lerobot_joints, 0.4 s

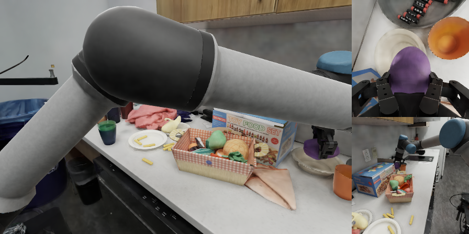R joints -210 -42 57 -124 -80 34, 843 -282 116, 37 -2 -93, -82 -47 -31, 54. Camera 167 -342 431, 63 68 -37, 73 -69 -2
{"j1.pos": -209.9, "j2.pos": -41.6, "j3.pos": 56.6, "j4.pos": -124.4, "j5.pos": -80.3, "j6.pos": 33.9, "grip.pos": 64}

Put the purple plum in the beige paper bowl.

{"j1.pos": -206.8, "j2.pos": -28.4, "j3.pos": 41.9, "j4.pos": -123.2, "j5.pos": -82.1, "j6.pos": 36.5, "grip.pos": 17}
